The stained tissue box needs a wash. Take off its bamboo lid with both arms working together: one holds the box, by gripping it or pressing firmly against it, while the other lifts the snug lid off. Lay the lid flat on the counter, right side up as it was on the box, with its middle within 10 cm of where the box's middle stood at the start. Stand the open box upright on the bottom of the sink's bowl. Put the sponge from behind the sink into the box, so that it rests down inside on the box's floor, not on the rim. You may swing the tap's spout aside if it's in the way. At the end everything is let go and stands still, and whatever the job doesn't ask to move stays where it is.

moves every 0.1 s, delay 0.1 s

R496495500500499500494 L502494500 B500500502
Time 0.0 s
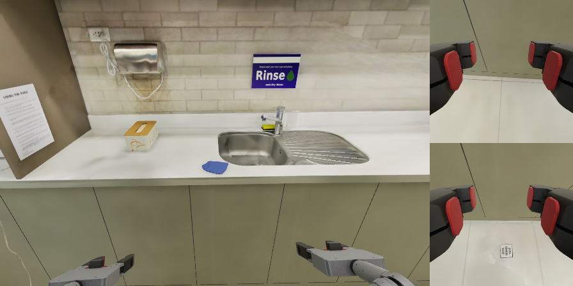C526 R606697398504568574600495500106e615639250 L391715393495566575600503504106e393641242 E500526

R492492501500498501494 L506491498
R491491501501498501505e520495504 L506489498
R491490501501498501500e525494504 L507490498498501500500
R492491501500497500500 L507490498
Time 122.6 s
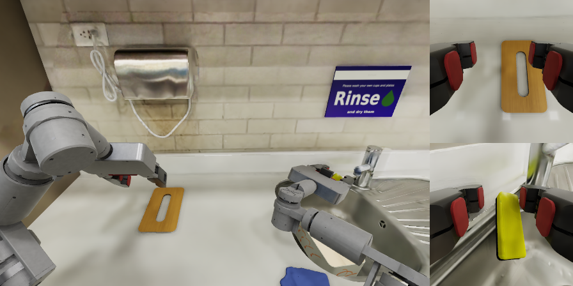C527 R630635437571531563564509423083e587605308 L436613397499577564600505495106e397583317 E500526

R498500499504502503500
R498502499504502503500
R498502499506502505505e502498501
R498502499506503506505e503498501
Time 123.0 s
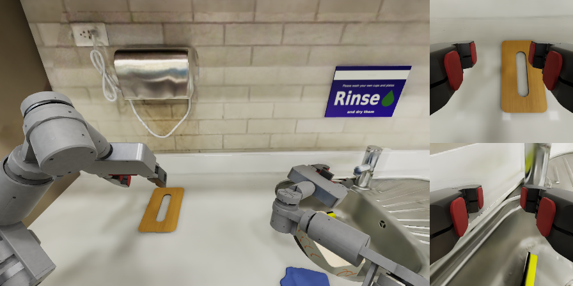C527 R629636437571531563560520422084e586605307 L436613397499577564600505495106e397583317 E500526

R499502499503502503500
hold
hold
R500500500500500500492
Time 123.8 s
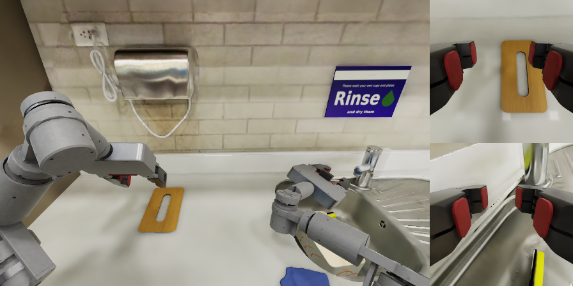C527 R628637437571531563558525422065e586604308 L436613397499577564600505495106e397583317 E500526

R500500500500500500492
R500500500500500500492
R500500500500500500492
R500500500500500500492
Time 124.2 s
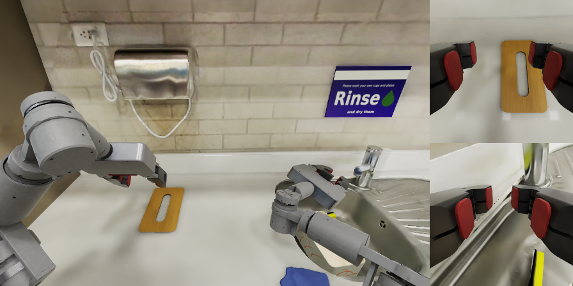C527 R628637437572531563558525422047e586604308 L436613397499577564600505495106e397583317 E500526

R500499500500500500492
R499500500500500500492
R500500500500500500492
R501500500500500500492
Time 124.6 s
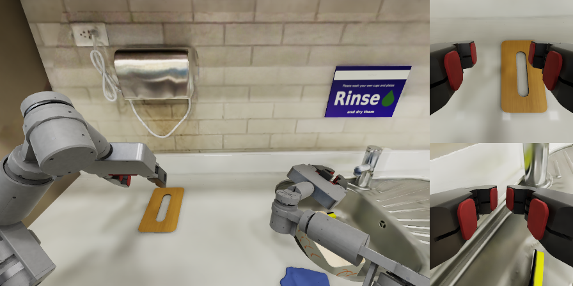C527 R628637437572531563558525422028e586604308 L436613397499577564600505495106e397583317 E500526

R500500500500500500492
R499499500500500500494
R500499500500500500493
R500500500500500500496
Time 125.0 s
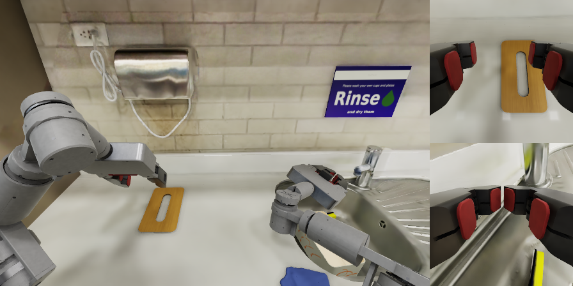C527 R628637437571531563558525422009e586604308 L436613397499577564600505495106e397583317 E500526

R500500500500500500495
hold
hold
hold
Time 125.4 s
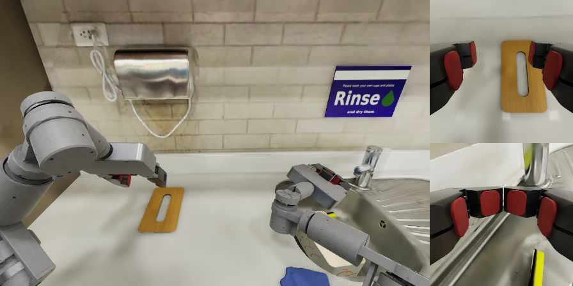C527 R628637437572531563558525422002e586605308 L436613397499577564600505495106e397583317 E500526

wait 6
R496498496500500501510
R491497492499499501510
R490497491499499501508
R491497491499499501507
R492497490
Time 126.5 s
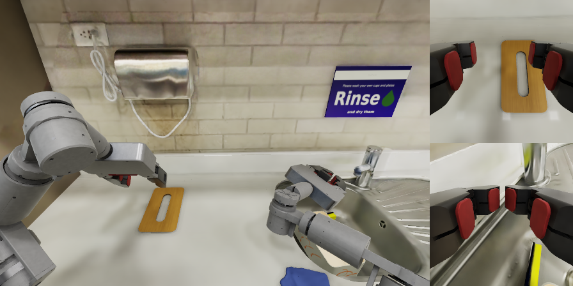C527 R624636434570533564558525423006e587606307 L436613397499577564600505495106e397583317 E500526

R493497493500499501506
R493498493499499501512
R492498491499500501510
R490498491499500501506
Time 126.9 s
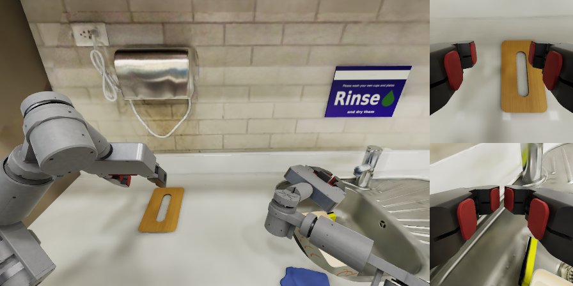C527 R621635430569534564559525423013e588608306 L436613397499577564600505495106e397583317 E500526

R491497491499499501508
R490497491499499501509e505501500
R494498493499499500514
R494499493499499503516
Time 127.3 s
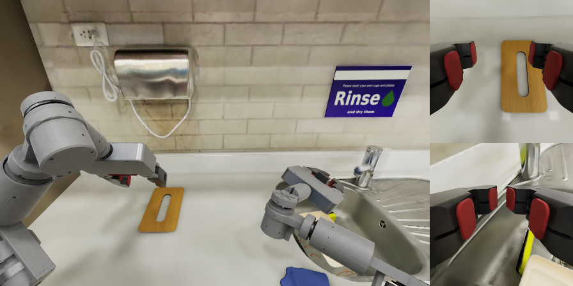C527 R617634427568536564559525424024e589608306 L436613397499577564600505495106e397583317 E500526

R492499491498500506506
R490500490497500507500
R490500490497500507511
R492499492497500506500
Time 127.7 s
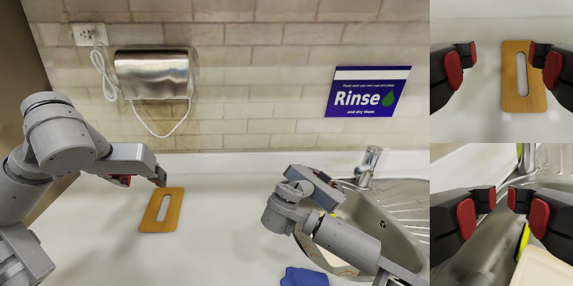C527 R614634423564543563558527423033e590608306 L436613397499577564600505495106e397583317 E500526

R492500491497500506507
R491501490497500507517
R490501490497499508500
R491501490497499508500
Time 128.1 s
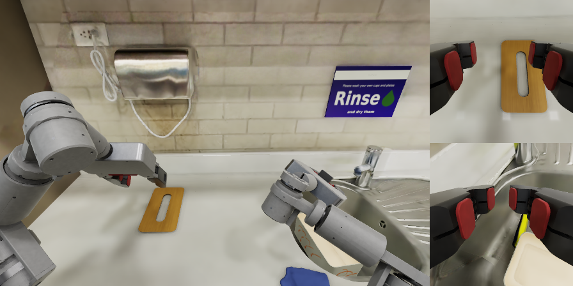C527 R610634419559553561555529422034e590606308 L436613397499577564600505495106e397583317 E500526

R494501492497500506506
R495502492496500507515
R495504489495500511508
R494504489496500511500
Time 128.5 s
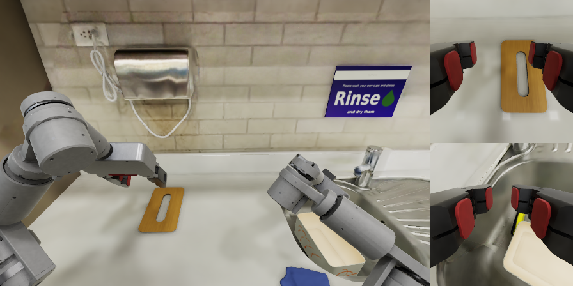C527 R607635414552563558552531420043e591604309 L436613397499577564600505495106e397583317 E500526

R498506490496502511508
R502509490495504511510e509488507
R502507493496503508500
R504506495497502507500
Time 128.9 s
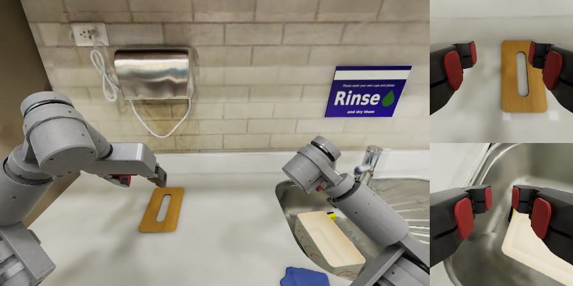C527 R606638410543574552544533417045e593600311 L436613397499577564600505495106e397583317 E500526

R506507496497503508508
R506508496497503508508
R505506497497502506500
R505505497497502505500
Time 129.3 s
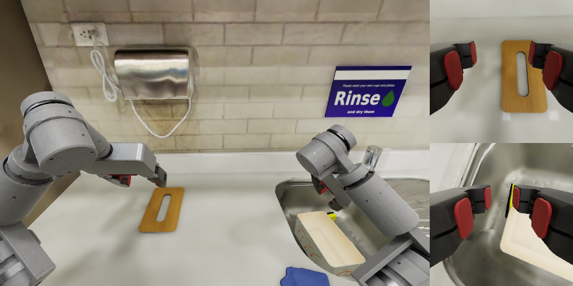C527 R609641409536580547537533414049e596598313 L436613397499577564600505495106e397583317 E500526

R505505497498502505506
R504505497498501505510
R504504498498501504500
R504504498499501504500
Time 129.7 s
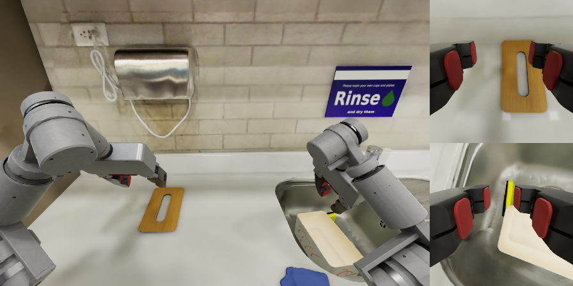C527 R611644407532585543533533411052e598596314 L436613397499577564600505495106e397583317 E500526

R503504498499501504500
R502502499499501502508
R502502499499501502505
R502503498499501503500
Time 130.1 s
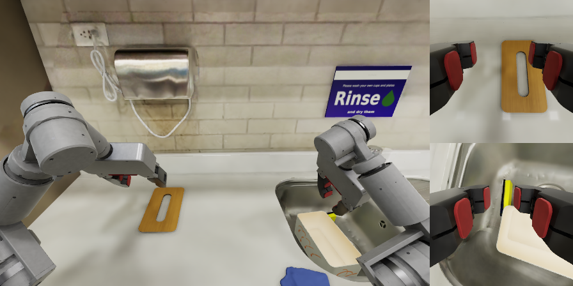C527 R612645407528587541530532410055e600596314 L436613397499577564600505495106e397583317 E500526

R503503498499501503500
R503502499499501502506
R503502499498501502506
R502502499499501503500
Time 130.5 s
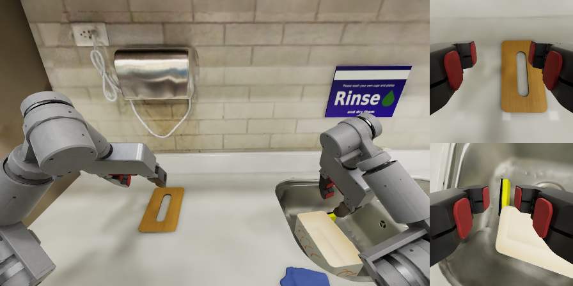C527 R613646406526588539527532409059e601595314 L436613397499577564600505495106e397583317 E500526

R502502499499501503500
R502502499498501502500
R502502499498501502505
R502501499499501503505
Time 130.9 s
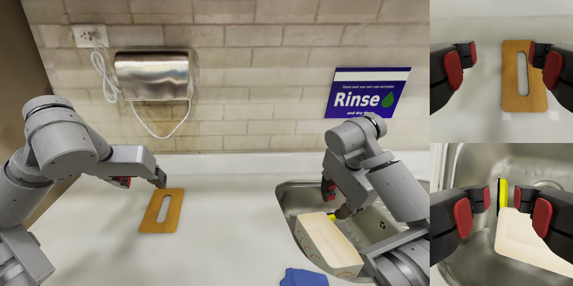C527 R614649405523590537525531408057e602595314 L435615397499577564600505495106e397584317 E500526

R502503499
R502501499
R500500500499500501505
R500499500499500501506
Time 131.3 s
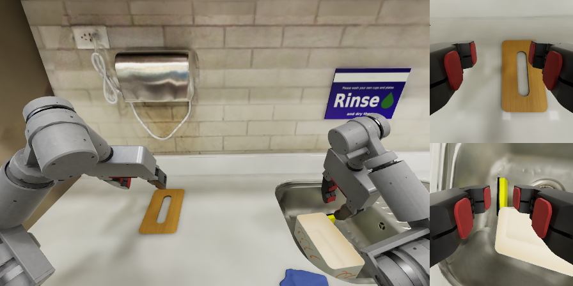C527 R616646402521591536523531408056e603591311 L436610394499577564600505495106e398579314 E500526

hold
hold
R500500500499500500505
R500500500499500500507
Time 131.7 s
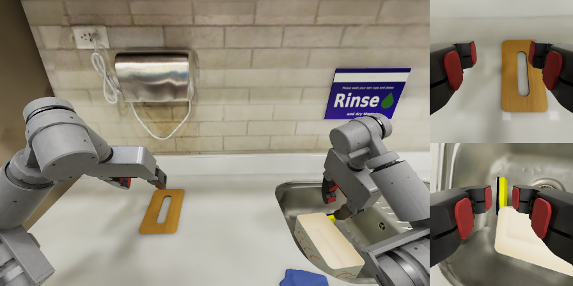C527 R616646401521591536523531408054e604591311 L436611394499577564600505495106e398580314 E500526

hold
hold
R500499500500500500506
R500499500500500500506
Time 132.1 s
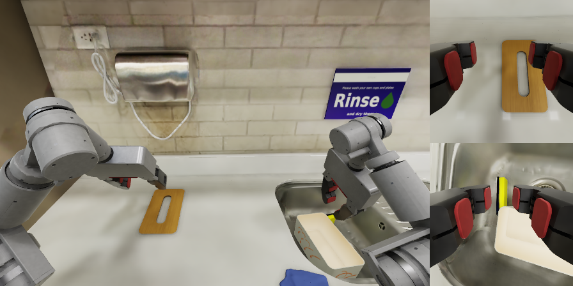C527 R616646401521591536523531408055e604591311 L436611394499577564600505495106e398580314 E500526

hold
hold
R500500500500500500505
R500500500500500500507
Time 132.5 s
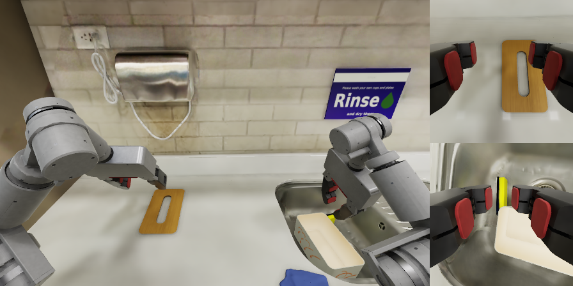C527 R616646401521591536523531408053e604591311 L436611394499577564600505495106e398580314 E500526

hold
hold
hold
R500499501500500500506
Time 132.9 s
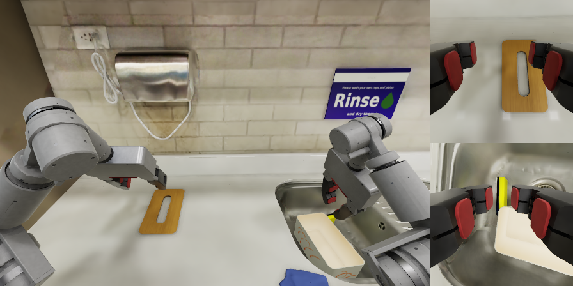C527 R616646401521591536523531408050e604591311 L436611394499577564600505495106e398580314 E500526

R500499501500500500506
hold
hold
R500499500499500500506
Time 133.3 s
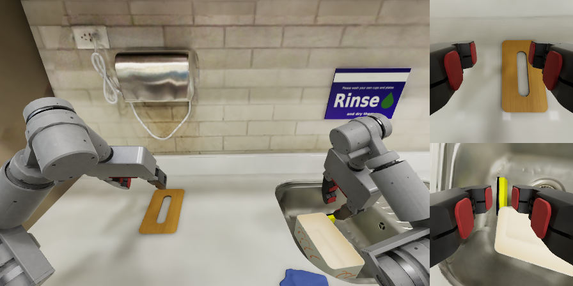C527 R616646401521591536523531408049e604591311 L436611394499577564600505495106e398580314 E500526

R500500500499500500506
hold
hold
hold
